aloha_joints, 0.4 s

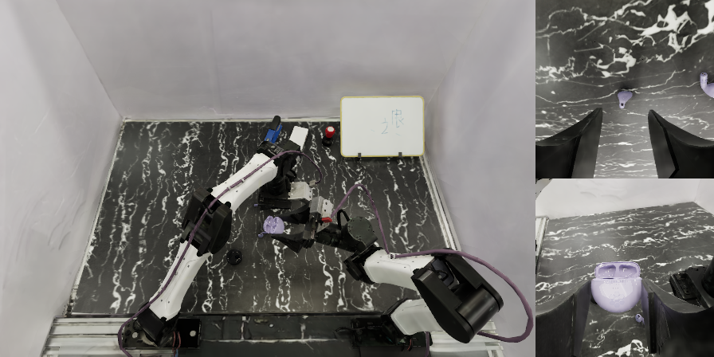R joints 35 83 21 70 -39 5, 229 -5 193, 25 96 12, 97 -25 1, 50. L joints -39 142 130 -76 3 58, 378 27 48, -1 -6 -100, -99 12 0, 47. Camera -123 31 975, 53 -1 -84, -1 -100 0
[-0.677, 2.476, 2.264, -1.333, 0.052, 1.019, 0.52, 0.618, 1.443, 0.363, 1.226, -0.679, 0.095, 0.55]

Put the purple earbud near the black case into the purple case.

[-0.684, 2.494, 2.276, -1.342, 0.012, 1.014, 0.54, 0.617, 1.449, 0.367, 1.226, -0.681, 0.095, 0.42]
